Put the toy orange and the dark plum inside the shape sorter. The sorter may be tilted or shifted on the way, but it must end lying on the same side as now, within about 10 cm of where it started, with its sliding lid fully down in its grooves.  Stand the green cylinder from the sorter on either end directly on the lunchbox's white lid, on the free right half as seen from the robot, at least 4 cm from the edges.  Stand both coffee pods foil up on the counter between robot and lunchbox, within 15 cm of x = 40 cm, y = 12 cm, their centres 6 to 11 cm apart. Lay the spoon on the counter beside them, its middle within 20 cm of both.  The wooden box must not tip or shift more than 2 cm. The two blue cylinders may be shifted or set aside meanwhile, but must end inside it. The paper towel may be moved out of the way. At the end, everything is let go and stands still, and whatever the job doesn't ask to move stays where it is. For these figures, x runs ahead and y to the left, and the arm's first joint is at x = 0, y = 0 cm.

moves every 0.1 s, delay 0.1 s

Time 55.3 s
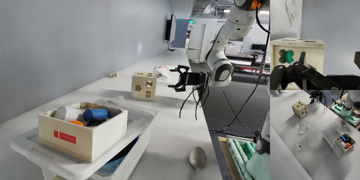C517 R543548482400503496498400495088e606452412

R500522508495512500500
R500521506496510499500
R500522505496508499500
R501522505496508498500
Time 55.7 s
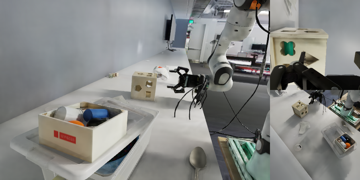C517 R543550486400499507501400497088e606452413

R501522505496508498500
R501521503496506498500
R501519500496504498500
R502518498497502497500
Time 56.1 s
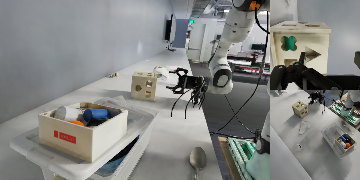C517 R543551488401498513502400498088e605452413

R502517497497501497500
R502516496497501497500
R502516496497501497500
R501514497497500497500
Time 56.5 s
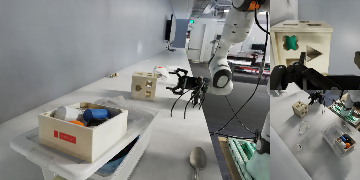C517 R543553488401499514501400499088e605453414

R501510498
R500505499
hold
hold
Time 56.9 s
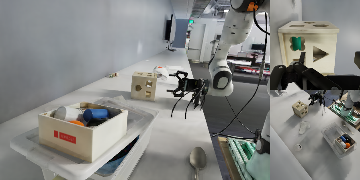C517 R543556487401501515500400501088e604453414

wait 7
R493501509
R487502518
R481505528
R478508535
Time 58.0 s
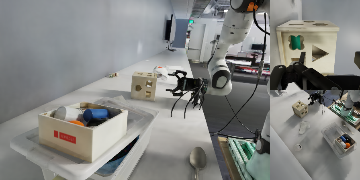C517 R541554490401501514499400500088e603454415

R477512537
R478513535
R483513530
R484512525
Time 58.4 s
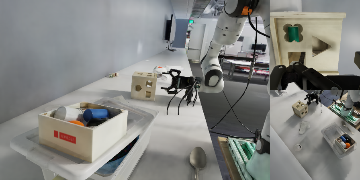C517 R535556499401501513499400500088e600458419

R486510520
R487508517
R489507514
R493506511
